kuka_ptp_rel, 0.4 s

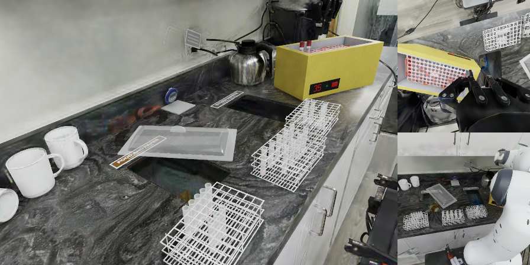R joints -12 4 -14 -111 3 114 -22, 520 -238 242, 0 2 -100, 10 99 2, 27. Camera 105 671 414, 66 -57 -49, -68 -73 -7

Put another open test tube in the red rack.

PTP_REL {A1 4.07, A2 -6.78, A3 5.44, A4 -14.37, A5 -0.95, A6 7.52, A7 2.17}
GRIP(26.7)
